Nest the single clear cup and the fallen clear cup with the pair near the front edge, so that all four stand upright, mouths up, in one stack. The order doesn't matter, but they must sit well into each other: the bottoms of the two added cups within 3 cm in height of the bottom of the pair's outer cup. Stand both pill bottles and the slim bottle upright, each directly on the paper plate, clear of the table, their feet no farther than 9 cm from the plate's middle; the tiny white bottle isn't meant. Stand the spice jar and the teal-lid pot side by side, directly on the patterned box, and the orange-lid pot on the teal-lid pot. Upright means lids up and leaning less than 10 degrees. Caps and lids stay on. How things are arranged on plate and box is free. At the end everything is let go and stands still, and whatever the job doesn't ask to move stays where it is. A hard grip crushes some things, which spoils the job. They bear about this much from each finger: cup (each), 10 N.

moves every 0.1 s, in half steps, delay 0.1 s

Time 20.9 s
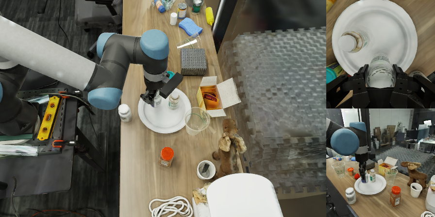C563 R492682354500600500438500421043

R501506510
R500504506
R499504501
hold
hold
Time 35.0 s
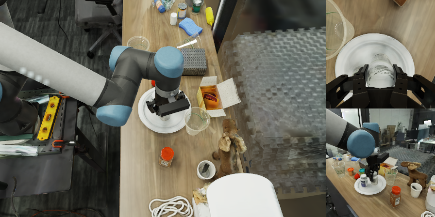C563 R501683340500600500406500467043

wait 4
R501520499
R501556499
R500574497
R500566497
R499548499
R499528499
R499516499
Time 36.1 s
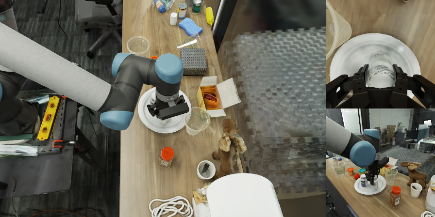C563 R502691340500600500406500467043

R499510499
R499506499
hold
hold
hold
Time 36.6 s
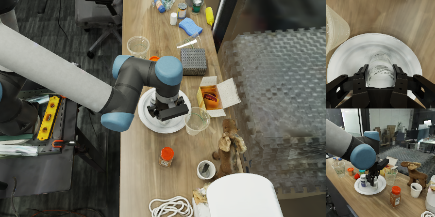C563 R502692340500600500406500467043

hold
hold
R500498500500500500521
R500498500500500500521
R500498500500500500521
R500498500500500500521
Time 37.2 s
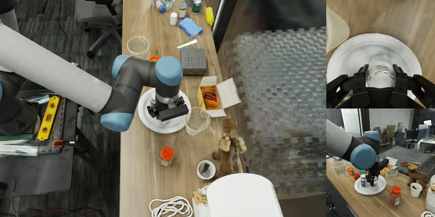C563 R502693340500600500406499467043

R500498500501500499518
hold
hold
hold
hold
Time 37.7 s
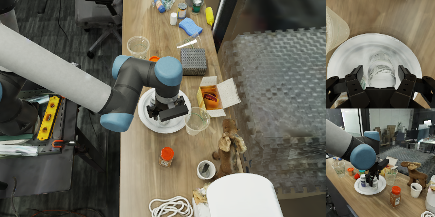C563 R502692340500600500406500467064

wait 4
R500466500
R500434500
R500402500499500501468
R501380499499500501468
R501402499500500500468
R501430501
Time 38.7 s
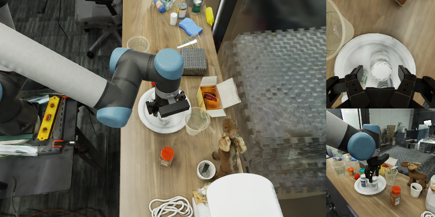C563 R502683340500600500406500467057

R501458501500500500482
R501478501
R503488500
R503494500
R503496500
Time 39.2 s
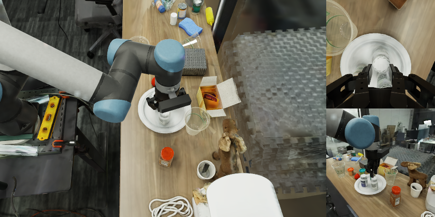C563 R502676340500600500406500467032

hold
hold
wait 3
R501502501499498499500
R506500500497490500500
R514498500494478500500
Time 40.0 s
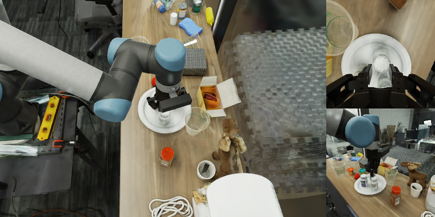C563 R502675340500600500406500467032

R525496501493464501500
R537492501490448501500
R548490501487434504500
R557486501486422505500
R562484504483414508500
